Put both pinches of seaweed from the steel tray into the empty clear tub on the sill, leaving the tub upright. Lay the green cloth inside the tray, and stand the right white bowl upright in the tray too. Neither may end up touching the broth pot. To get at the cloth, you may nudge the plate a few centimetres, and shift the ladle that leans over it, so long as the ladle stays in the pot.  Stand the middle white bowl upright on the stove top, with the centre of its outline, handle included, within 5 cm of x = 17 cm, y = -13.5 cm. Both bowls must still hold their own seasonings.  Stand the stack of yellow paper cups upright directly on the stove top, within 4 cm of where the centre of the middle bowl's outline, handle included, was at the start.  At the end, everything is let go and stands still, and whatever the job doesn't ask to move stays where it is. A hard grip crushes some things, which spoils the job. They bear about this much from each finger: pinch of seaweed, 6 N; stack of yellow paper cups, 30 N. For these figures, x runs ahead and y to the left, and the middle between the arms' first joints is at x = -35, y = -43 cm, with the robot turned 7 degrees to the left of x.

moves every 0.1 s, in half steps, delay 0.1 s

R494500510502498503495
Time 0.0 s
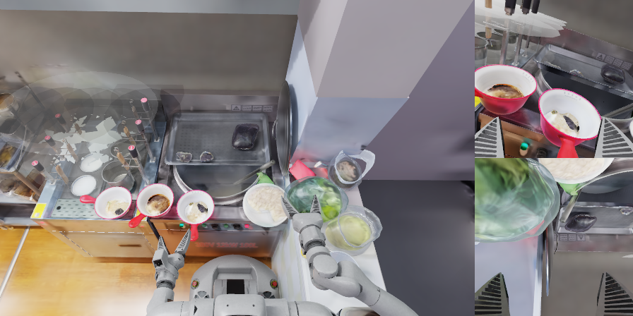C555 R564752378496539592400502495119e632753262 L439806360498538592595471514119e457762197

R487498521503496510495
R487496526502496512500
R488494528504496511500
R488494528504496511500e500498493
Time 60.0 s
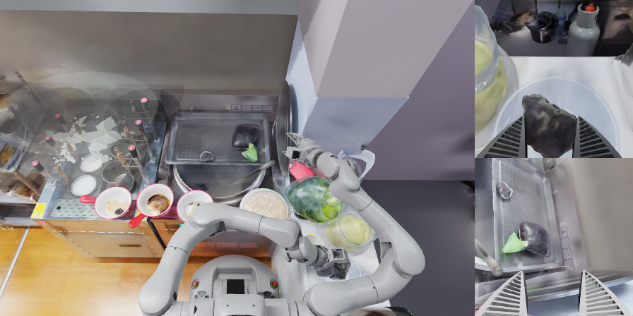C555 R559751443467557575513424563070e628729311 L609795320564576501501501400060e477721345

L507536496
L506534494
L504528495
L504524495
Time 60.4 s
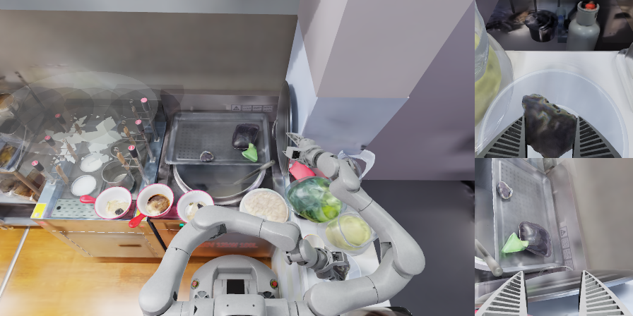C555 R559751443467557575513424563070e628729311 L611801320564576501501500400060e478725345

L502520496
L501516495
L501514495
L502514496e503496498
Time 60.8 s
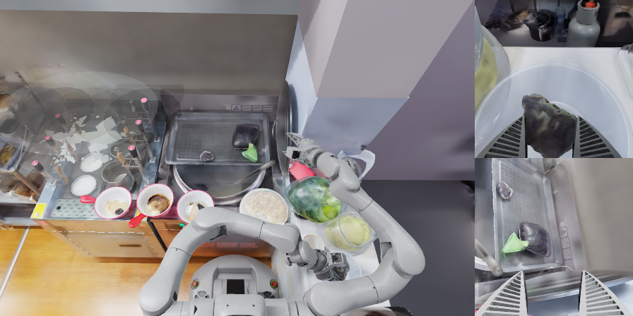C555 R559751443467557575513424563070e628729311 L611805320564576501501500400060e479727344

L502514496e503494498
L502510499
L500508500
L500506500500502500515
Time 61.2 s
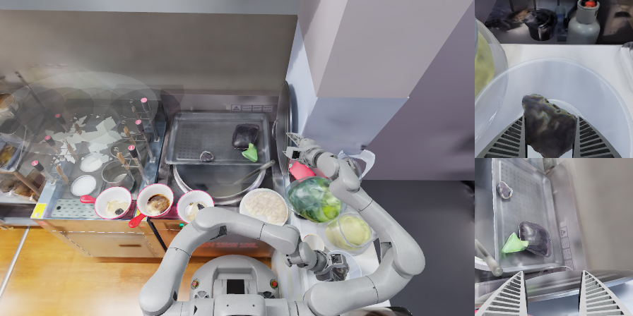C555 R559751443467557575513424563070e628729311 L611807319564576501501500400060e479726344

L499504498500500500515
L497504499500500500509
L498504497
L499504494
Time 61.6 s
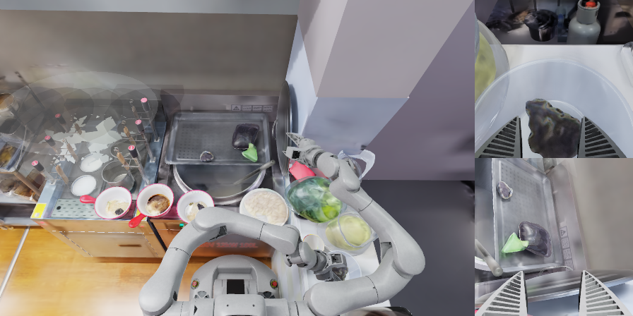C555 R559751443467557575513424563070e628729311 L612807320565576501501500400074e479726344

L499502498
L499500498
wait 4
L497494499
L497486499
L487442501
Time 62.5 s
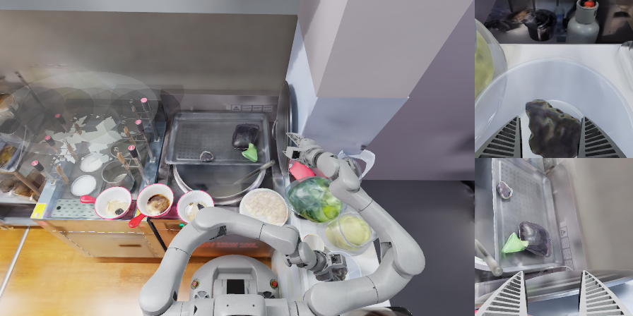C555 R559751443467557575513424563070e628729311 L612807319565576500500500400074e479726344

L476406498
L460400514501496502500
L449408527501492502500
L445438541502488499500
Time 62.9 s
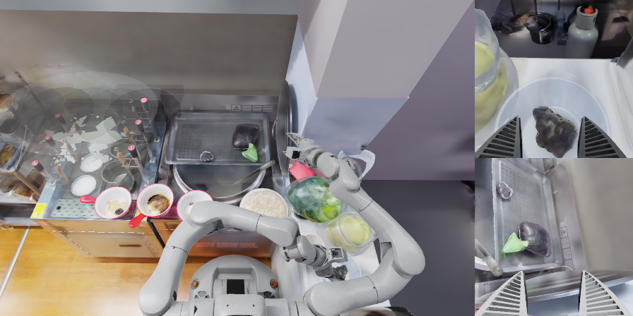C555 R559751443467557575513424563070e628729311 L606789320565576501502499400074e474719346

L444466548502486499500
L444478548500484500500
L445482550499484498500e439470510
L445486550501484497500e434466506
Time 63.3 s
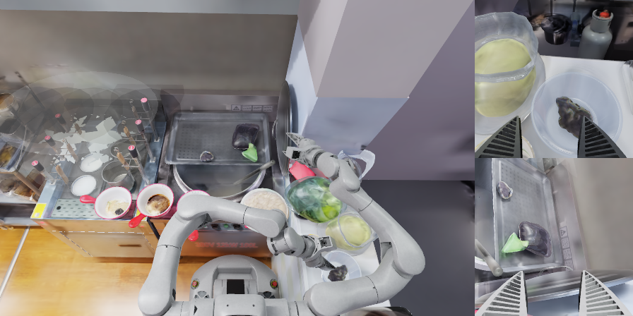C555 R559751443467557575513424563070e628729311 L595782330565576508512501401074e463715349

L445486552501484497500
L444488551501484497500
L443490549499482498500e438468496
L444490546499482498500e438458492
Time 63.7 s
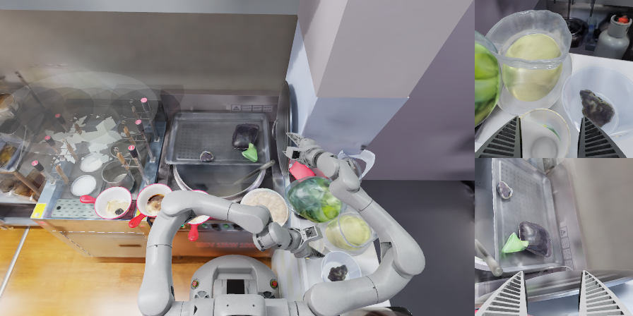C555 R559751443467557575513424563070e628729311 L585781340565574516523501403074e451711350

L446482554501482497500
L443488553499484498500
L443490549499484498500e443470484
L443490549499482498500e445462481
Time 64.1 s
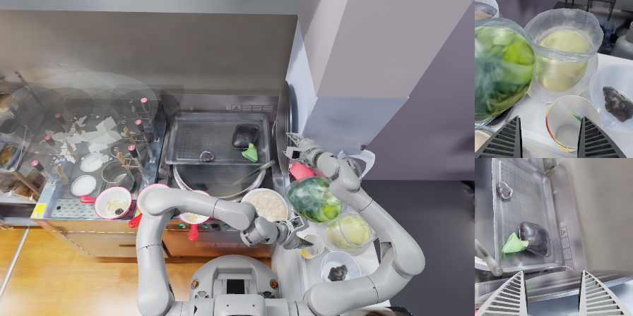C555 R559751443467557575513424563070e628729311 L574779350564573524534501406074e439707348

L445486552501482497500
L445490552501484497500
L444496551499484498500e451478479
L444498551499482498500e455472477
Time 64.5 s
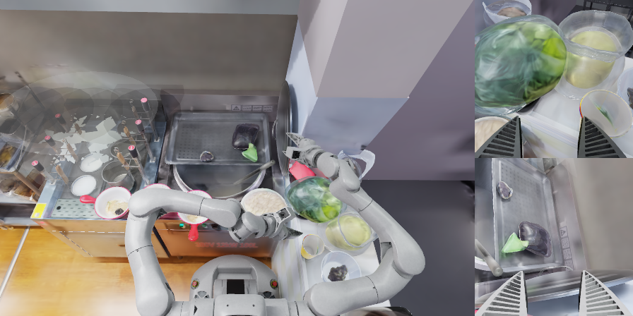C555 R559751443467557575513424563070e628729311 L563778360562572531544501410074e428703345

L446488554501482497500
L445494552501482497500
L445500552500482500500
L447502553500482500500e467486479
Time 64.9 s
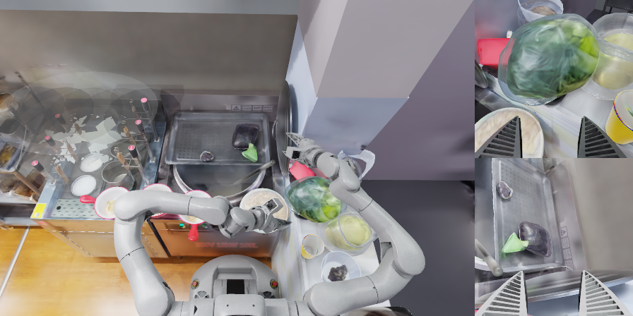C555 R559751443467557575513424563070e628729311 L552777371559571539555501416074e419700341

L447504553499482498500e468484477
L448496555501484497500
L448498558503484498500
L448502558503484498500
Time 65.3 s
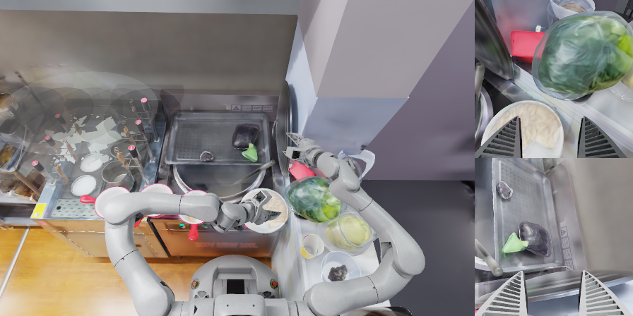C555 R559751443467557575513424563070e628729311 L542778381554571546564500423074e413699338

L448508558502482499500
L448510558502482499500e480496486
L450510561502482499500e483494487
L452500565503482498500
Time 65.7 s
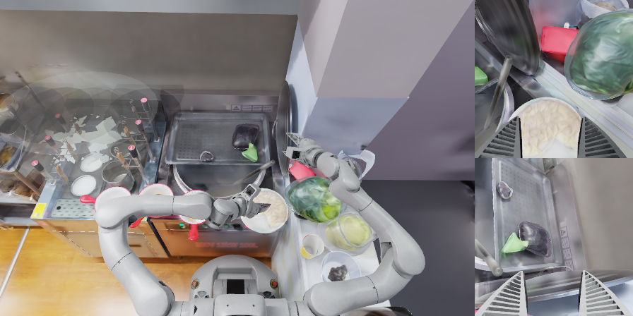C555 R559751443467557575513424563070e628729311 L531781392549570552573500431074e408701335

L451504563502482499500
L450512561502482499500
L448516562502482499500
L449518559501484497500
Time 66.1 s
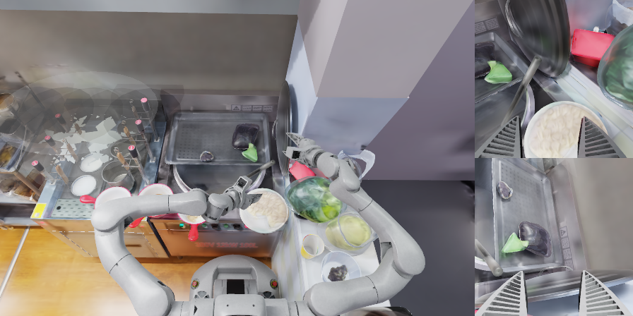C555 R559751443467557575513424563070e628729311 L522783403543569558580500440074e406702333

L449520559502484499500
L450522558500482500500e500500500
L452522557500482500500e504498502
L457510562503484498500
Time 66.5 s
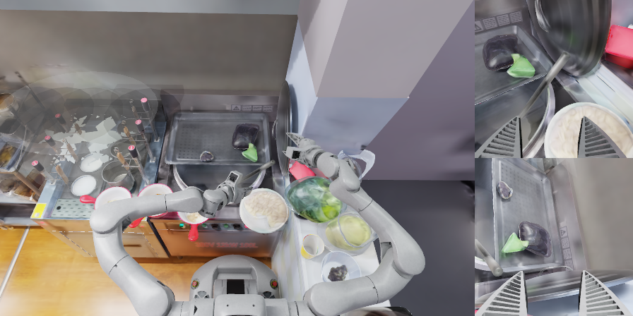C555 R559751443467557575513424563070e628729311 L512789414537569562586500449074e404705333

L457514562502484499500
L453522559500484500500
L454524556502484499500
L454524556502484499500
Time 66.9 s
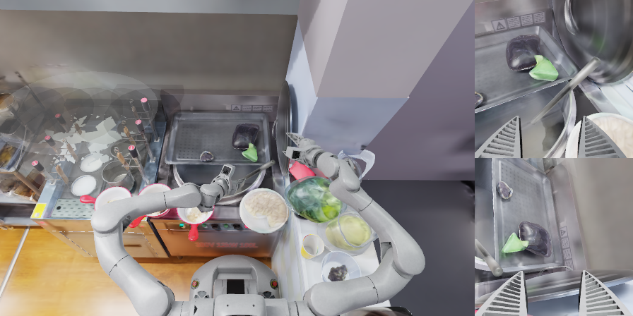C555 R559751443467557575513424563070e628729311 L503792425530568567591500459074e405706334

L454524556500484500500
L457524557500484500500
L457524557502484499500
L456524555502484499500
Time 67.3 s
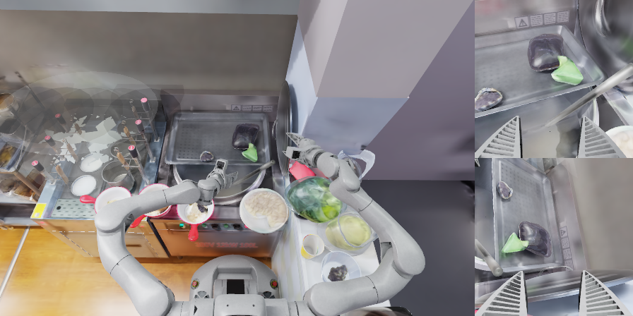C555 R559751443467557575513424563070e628729311 L494797436523568570595500470074e406709336

L455526554500484500500
L456526555500484500500
L457526554503484501500
L457528554503484501505
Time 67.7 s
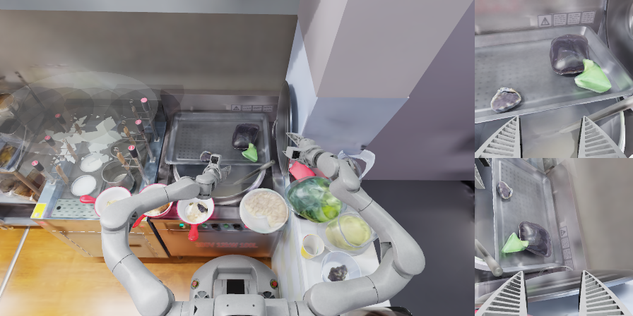C555 R559751443467557575513424563070e628729311 L485802447515567572598500481074e409712338

L456532553500482500505e530510520
L456532553500482500500e533510521
L464530550499482498508
L464538546499482498508
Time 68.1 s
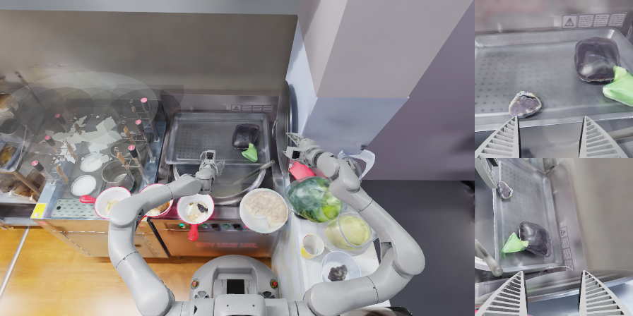C555 R559751443467557575513424563070e628729311 L475808458505566575600501492079e414715342

L466542538499482498500
L479530524499488498500
L485526518497490499509
L483526519497490499509
